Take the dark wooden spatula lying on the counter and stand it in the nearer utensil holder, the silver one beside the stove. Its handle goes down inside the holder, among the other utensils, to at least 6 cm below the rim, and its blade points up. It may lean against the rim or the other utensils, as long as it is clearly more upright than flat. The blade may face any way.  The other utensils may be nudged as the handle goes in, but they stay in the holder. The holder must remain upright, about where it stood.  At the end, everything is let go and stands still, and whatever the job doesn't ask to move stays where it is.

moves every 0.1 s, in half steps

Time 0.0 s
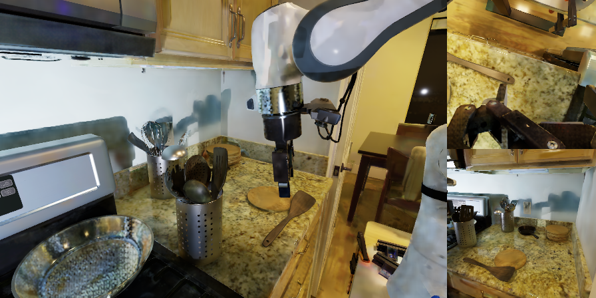C519 R537562359517599498467503406087e633457322

R503506507496508499462
R505512513492516500462
R511524525485530501465
R515532534479544501476
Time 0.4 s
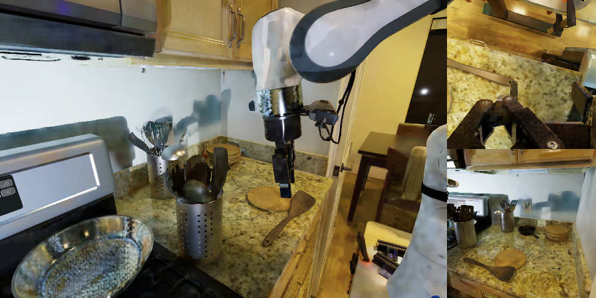C519 R538563361517598493461501408059e632456323

R515538540475552501485
R513540544475556501495
R509542543475556501500
R507542541475556502500
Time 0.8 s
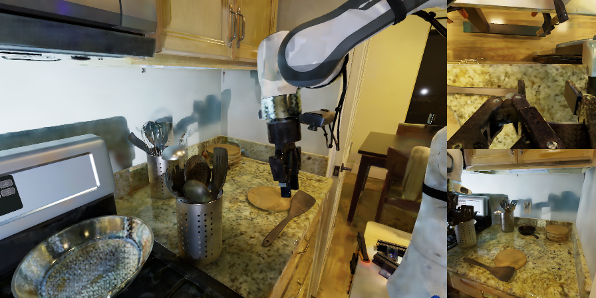C519 R542568367514596478439490421049e627455326

R507542541475556502500
R509540541475556501500
R509540543475556501500
R509540543475556501500
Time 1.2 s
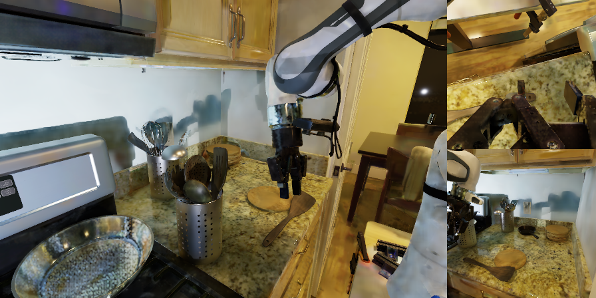C519 R544574373506593463422481441049e621453331

R508540545475558501500
R508538547476558499500
R507538549476558499500
R505538548476556499500
